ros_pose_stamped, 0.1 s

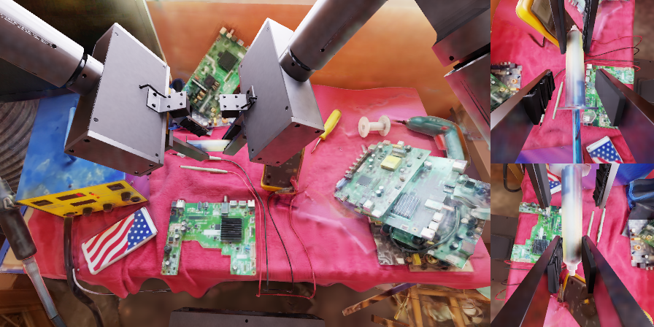R 501 31 201, -7 50 -86, 99 14 0, 17. L 495 81 212, 8 -52 -85, -99 -14 0, 41. Camera 294 -10 529, 46 4 -89, 4 -100 -2
right_pose: {position: {x: 0.5014, y: 0.0308, z: 0.2011}, orientation: {x: -0.632, y: -0.730, z: -0.170, w: 0.197}}
right_gripper: {position: 0.0175}
left_pose: {position: {x: 0.4947, y: 0.0811, z: 0.2124}, orientation: {x: 0.727, y: -0.630, z: 0.207, w: 0.177}}
left_gripper: {position: 0.0406}

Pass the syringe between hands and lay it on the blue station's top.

right_pose: {position: {x: 0.5018, y: 0.0307, z: 0.2010}, orientation: {x: -0.632, y: -0.730, z: -0.170, w: 0.197}}
right_gripper: {position: 0.0000}
left_pose: {position: {x: 0.4944, y: 0.0782, z: 0.2062}, orientation: {x: 0.730, y: -0.627, z: 0.208, w: 0.176}}
left_gripper: {position: 0.0000}
